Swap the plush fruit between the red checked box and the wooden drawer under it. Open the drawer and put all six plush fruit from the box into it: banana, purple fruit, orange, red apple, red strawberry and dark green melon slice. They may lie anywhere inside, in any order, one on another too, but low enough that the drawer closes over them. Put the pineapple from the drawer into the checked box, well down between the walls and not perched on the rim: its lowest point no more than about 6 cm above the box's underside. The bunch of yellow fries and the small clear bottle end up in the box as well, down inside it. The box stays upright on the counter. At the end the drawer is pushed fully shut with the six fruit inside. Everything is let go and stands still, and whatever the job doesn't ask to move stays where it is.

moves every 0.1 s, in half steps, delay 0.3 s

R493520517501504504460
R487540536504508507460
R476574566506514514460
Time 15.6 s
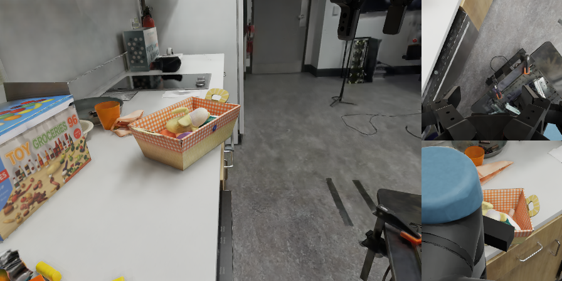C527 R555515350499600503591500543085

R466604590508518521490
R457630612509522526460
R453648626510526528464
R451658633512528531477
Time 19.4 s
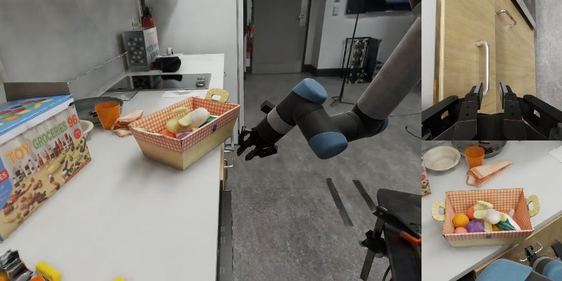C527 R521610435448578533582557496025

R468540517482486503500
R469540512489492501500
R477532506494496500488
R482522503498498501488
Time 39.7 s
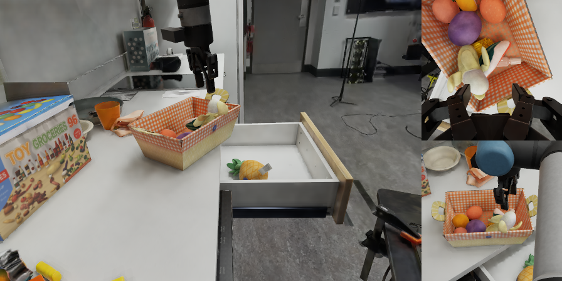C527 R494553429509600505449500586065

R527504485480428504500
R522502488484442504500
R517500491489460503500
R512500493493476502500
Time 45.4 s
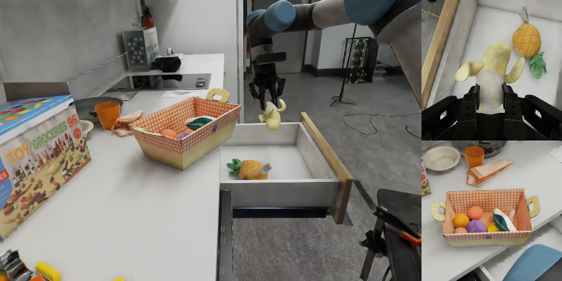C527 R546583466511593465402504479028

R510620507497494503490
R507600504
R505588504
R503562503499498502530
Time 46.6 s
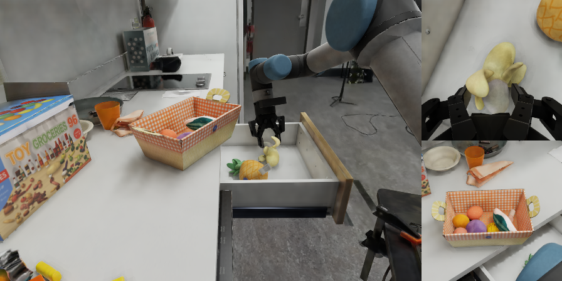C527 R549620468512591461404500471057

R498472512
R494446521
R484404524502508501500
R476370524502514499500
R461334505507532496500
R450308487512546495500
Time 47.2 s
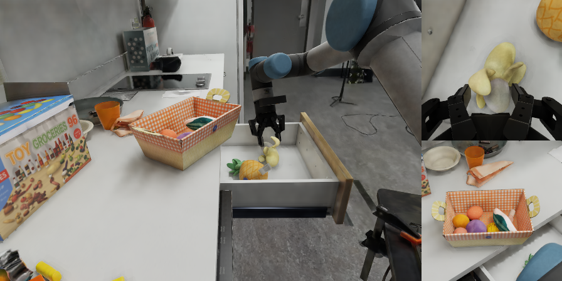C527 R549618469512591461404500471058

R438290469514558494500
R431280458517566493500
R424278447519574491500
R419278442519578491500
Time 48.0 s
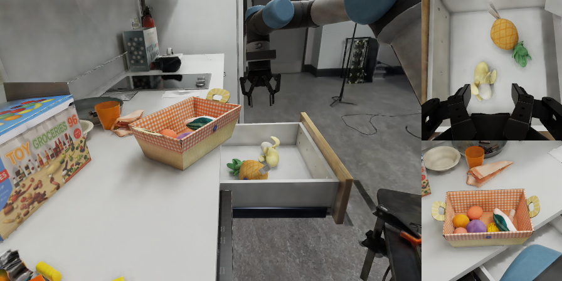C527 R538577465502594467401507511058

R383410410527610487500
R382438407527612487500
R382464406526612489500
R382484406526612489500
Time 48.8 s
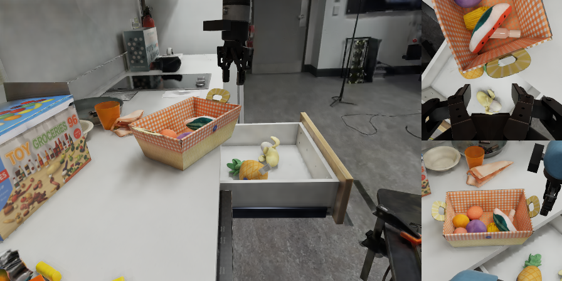C527 R511554446494599490447505585058

R410520424521586492500
R425518437519572493500
R448512457512548495500
R466508473507530498500
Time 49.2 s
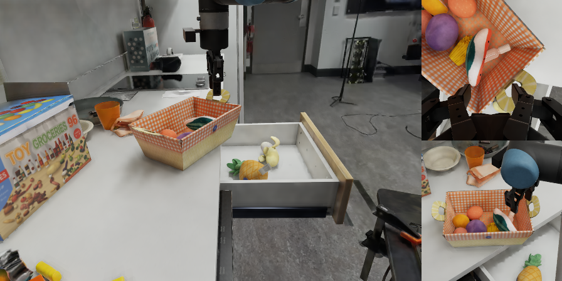C527 R498557435499600503490497599058

R480504483504516499500
R488498492502508501500
R493496496
R495496496
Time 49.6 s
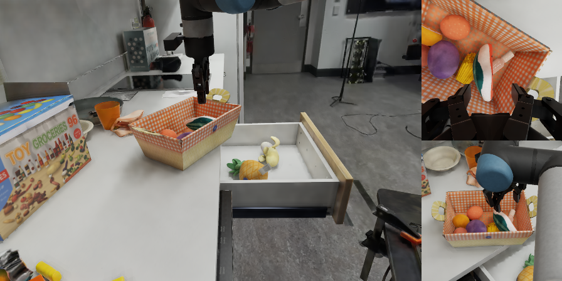C527 R492559430503600509512491599058

R496496499
R498496499
hold
hold
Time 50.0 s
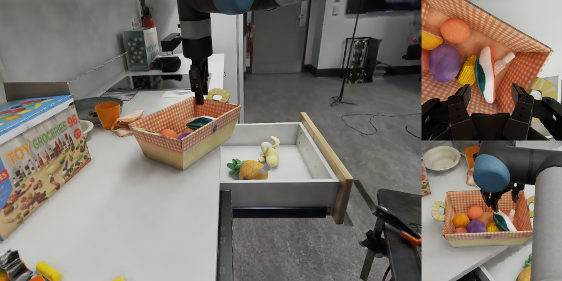C527 R491559429503600509516491598058

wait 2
R503524497493498504500
R506548495486496506500
R509574492480496511500
R511596493476496511500
R509598492481496509500
R508596494486498506500
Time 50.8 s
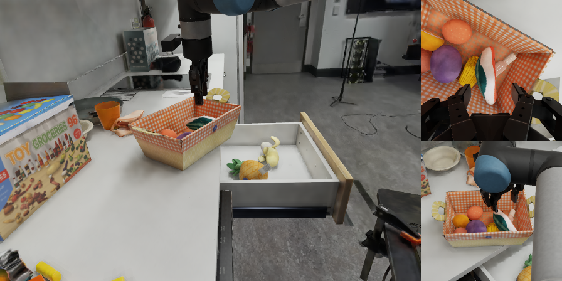C527 R490561428501600507515493599058

R506586495491498503500
R503576497
R503558497
R502542499
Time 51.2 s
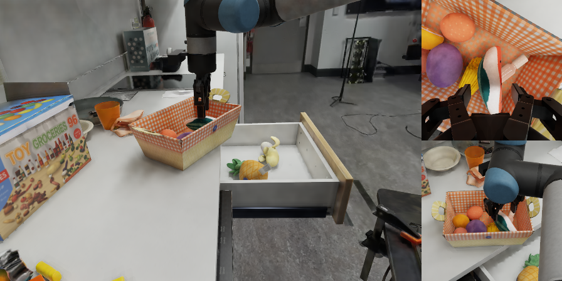C527 R491571428497600499514501599058

R502528499498502499460
R502520499498502499460
R502514499498502499460
R502512499
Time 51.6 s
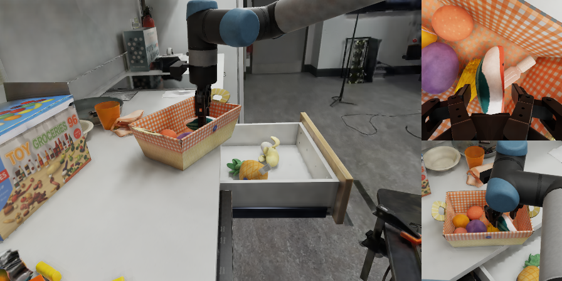C527 R491578427497600498513502599058

R502510499500500500460
R502506499500500500466
R502504499500500500473
R502502499500500500473
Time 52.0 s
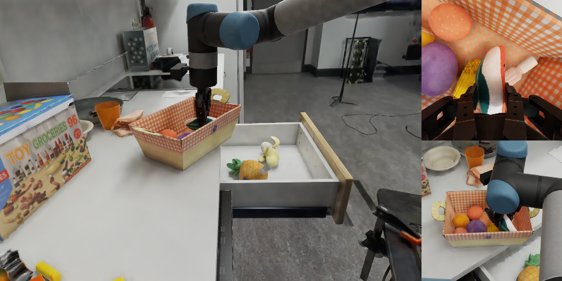C527 R491579427497600498514503599031

R502500499500500500473
hold
hold
hold
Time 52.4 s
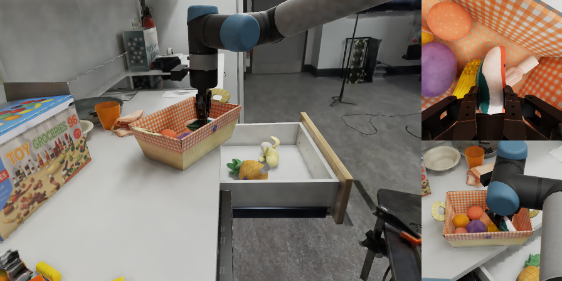C527 R491580427497600498514503599027

hold
R502472501
R502444501
R504402501
R505364504
R515338507
R526324510
R574356516
R620392524502500499490
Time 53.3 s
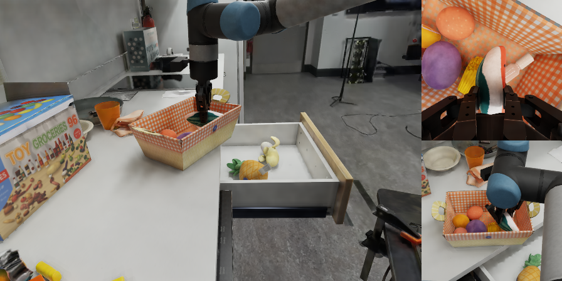C527 R492572427497600497514504599027

R660432530
R686462534505500497490
R701486534
R707502534
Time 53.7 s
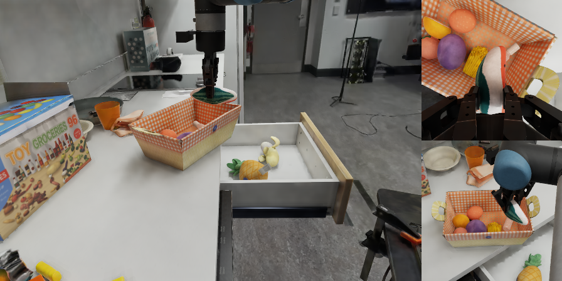C527 R499556429497600497514504599027

R705530533
R699554534503498497490
R677590529
R658620525
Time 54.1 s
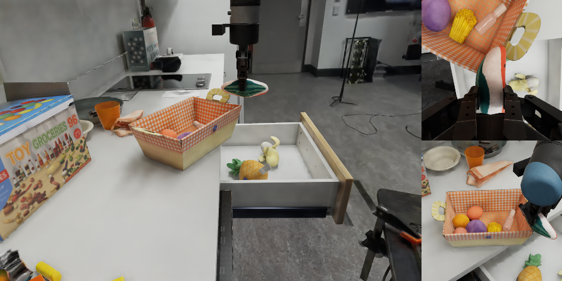C527 R519554433498600498515503599027

R622650518
R594670514504500499490
R568686510
R548698508
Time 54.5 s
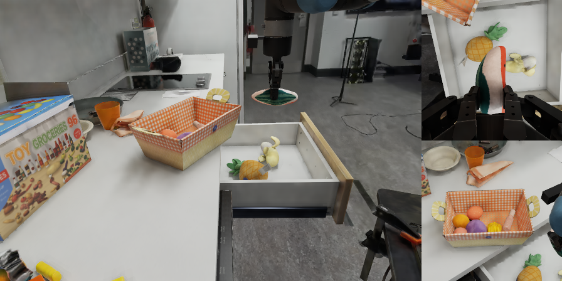C527 R544565437499600498514502599027

R536698505
R528694504
R522668503
R516646503
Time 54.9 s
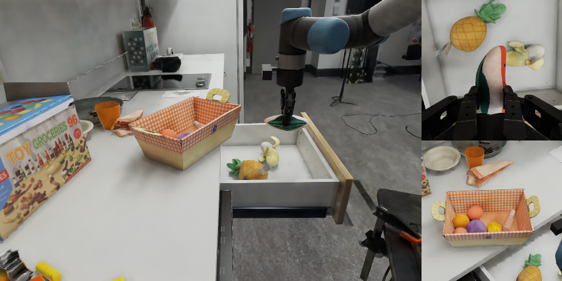C527 R553587439499600499514501599027

R512620502
R508604502
R506588502
R503578503
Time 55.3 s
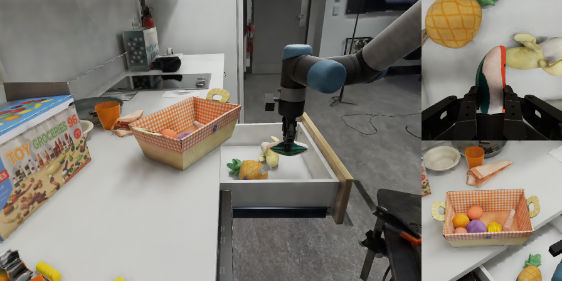C527 R556607439499600500515500599027

R501554502501498498525
R501536502501498498525
R501520502501498498525
R499508502501500498525
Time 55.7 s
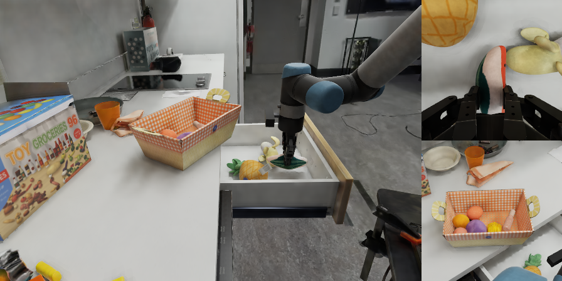C527 R557620439499600500515500599027

R499502504501500498523
R499498504501500498508
R499498504
R499496504
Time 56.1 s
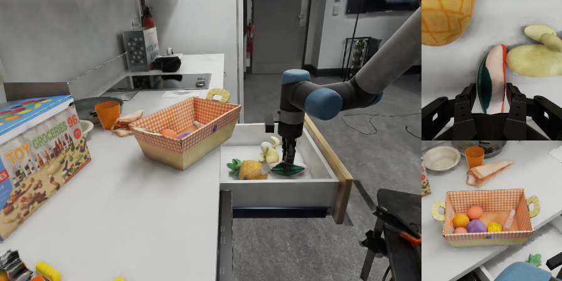C527 R557624439500600500514501599048

R499496504
hold
hold
hold
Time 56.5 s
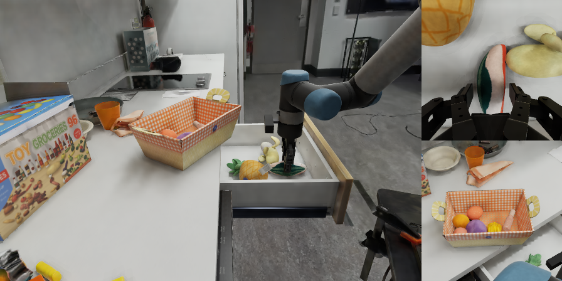C527 R557624439500600500514500599052

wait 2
R499472498
R498444499
R487402496
R475368494501502502500
R450338487501504502500
R427318480501508502500
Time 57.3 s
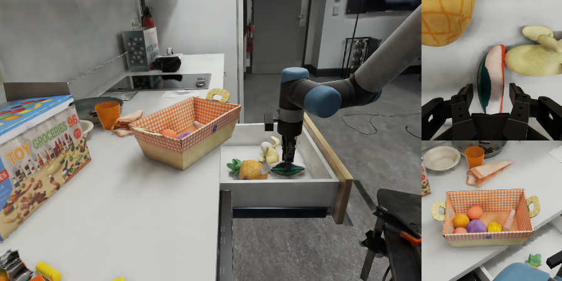C527 R557622439501600500514500599052

R410306474501510502500
R400300471501510504500
R388300468503512505500
R383302466503512505500
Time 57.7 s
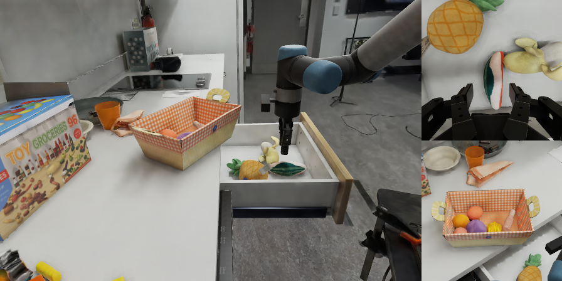C527 R552604438500600500516500599052

R366314461503512505500
R352328459503514505500
R331354452501516504519
R315378448501518504519
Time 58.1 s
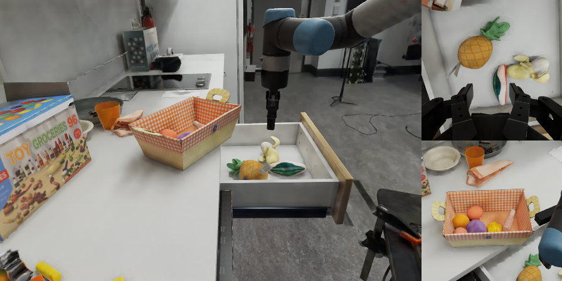C527 R541584436499600500520500598052

R300414443500518506519
R290444440500520506519
R282474440502520507510
R280496439502520507500
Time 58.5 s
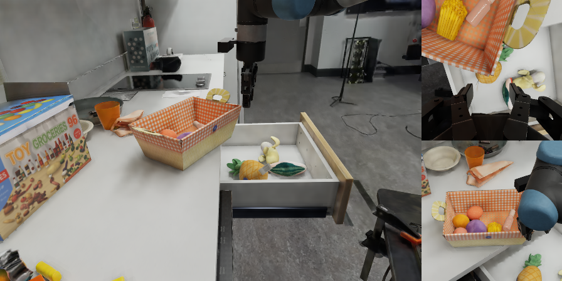C527 R520563430497600501527500596056

R286510441502520507500
R296518442500518506500
R329518452501516504500
R358516459499512504500
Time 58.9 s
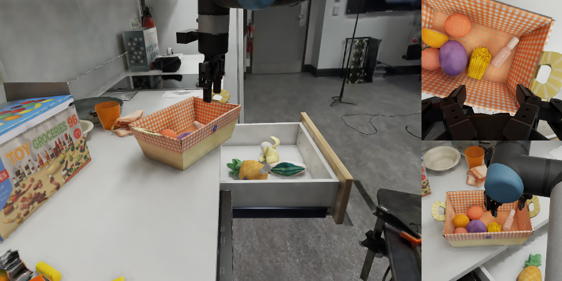C527 R495558423494600503535500594071

R404514471499508502500
R441510482
R467508490
R483506495
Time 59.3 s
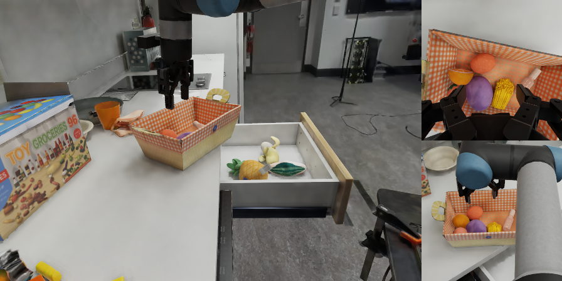C527 R473559418492600503541500591071

R492504498
R496504499
hold
hold
